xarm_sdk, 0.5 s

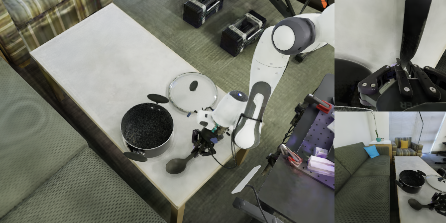R 466 166 36, 18 45 -87, -92 39 1, 19. Camera 233 704 1330, 30 -42 -86, -82 -57 0
arm.set_servo_cartesian([465.8, 166.3, 35.9, 179.6, 29.1, -113.1])
arm.set_gripper_position(179)

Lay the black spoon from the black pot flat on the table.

arm.set_servo_cartesian([470.6, 175.0, 23.8, 179.6, 30.9, -112.6])
arm.set_gripper_position(0)
